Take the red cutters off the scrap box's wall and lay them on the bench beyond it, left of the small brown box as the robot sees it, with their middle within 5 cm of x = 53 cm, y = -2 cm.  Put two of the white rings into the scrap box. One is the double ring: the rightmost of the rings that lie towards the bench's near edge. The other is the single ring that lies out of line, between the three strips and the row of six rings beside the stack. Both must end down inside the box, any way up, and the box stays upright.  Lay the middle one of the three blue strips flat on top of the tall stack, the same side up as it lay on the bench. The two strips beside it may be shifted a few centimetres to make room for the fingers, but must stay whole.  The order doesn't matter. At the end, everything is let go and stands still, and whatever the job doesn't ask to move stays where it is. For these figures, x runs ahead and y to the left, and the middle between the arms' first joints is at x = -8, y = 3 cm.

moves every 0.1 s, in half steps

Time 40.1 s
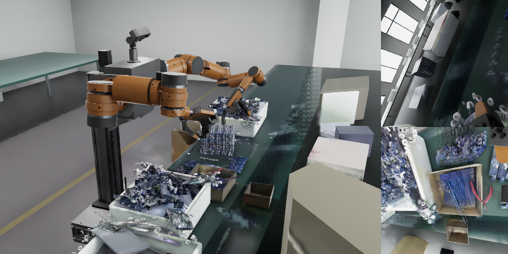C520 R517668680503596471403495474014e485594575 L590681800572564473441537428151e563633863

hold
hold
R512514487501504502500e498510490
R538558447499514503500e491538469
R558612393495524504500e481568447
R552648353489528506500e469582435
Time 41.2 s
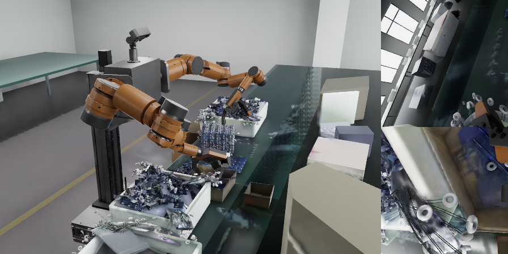C520 R528709637489591460401489502014e476615558 L590681800572564473441537428151e563633863

hold
hold
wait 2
R501498502500500500520
R500498500500500500520
R500496500500500500512
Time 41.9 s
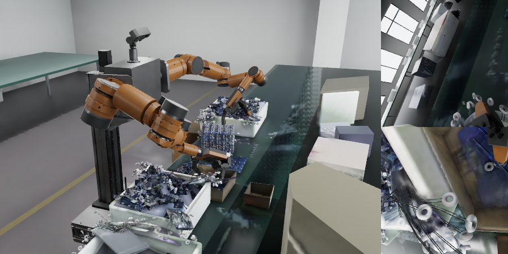C520 R528709637489591460401489502036e476615558 L590681800572564473441537428151e563633863

R500494500500500500505
R500470500
R500446500
R505440513508514497512
R507444525515528494512e515492522
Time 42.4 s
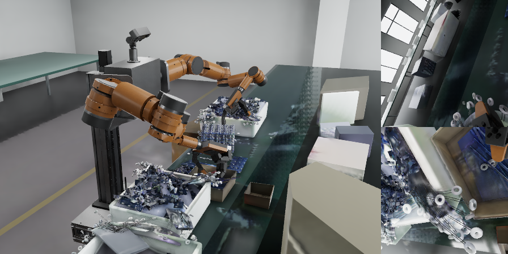C520 R529698639487593465401490510049e477610558 L590681800572564473441537428151e563633863

R506450534517530494500e520500537
R508450538515528494500
R506452540517530494500
R505454541517530494500
R503464537514524497490e523496556
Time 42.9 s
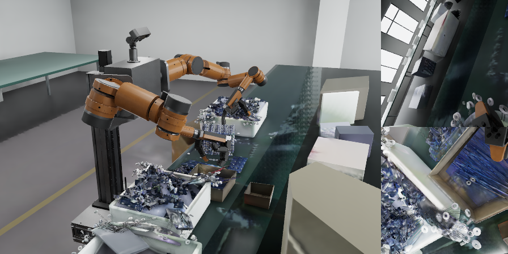C520 R531686648485598484407491537045e482613569 L590681800572564473441537428151e563633863

R504474528510518498490e521482550
R503486514503508497500
R500496504
hold
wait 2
R507506506504506499500e502510512
